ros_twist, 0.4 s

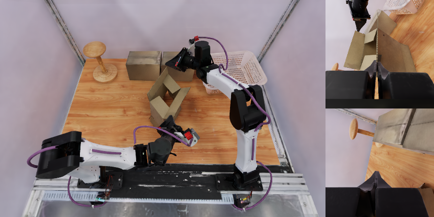R 525 6 220, 59 76 -26, 23 -47 -85, 0. L 216 -7 214, 91 -40 -7, -30 -54 -79, 2. Camera -117 14 859, 51 2 -86, 2 -100 -2

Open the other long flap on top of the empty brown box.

right_twist: {linear: {x: -0.001, y: 0.002, z: 0.000}, angular: {x: -0.01, y: 0.00, z: 0.01}}
right_gripper: {position: 0.000}
left_twist: {linear: {x: 0.000, y: 0.000, z: 0.000}, angular: {x: 0.00, y: 0.01, z: 0.01}}
left_gripper: {position: 0.000}
